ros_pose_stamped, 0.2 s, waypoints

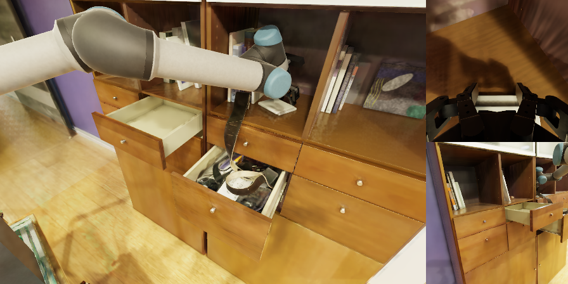R 980 -287 376, 53 -16 -83, -28 -96 0, 54. Camera 205 -594 708, 61 55 -57, 68 -73 1
pose: {position: {x: 0.9803, y: -0.2873, z: 0.3755}, orientation: {x: 0.948, y: -0.135, z: 0.287, w: 0.042}}
gripper: {position: 0.0538}

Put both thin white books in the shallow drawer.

pose: {position: {x: 0.9689, y: -0.2897, z: 0.3755}, orientation: {x: 0.953, y: -0.125, z: 0.274, w: 0.035}}
gripper: {position: 0.0540}
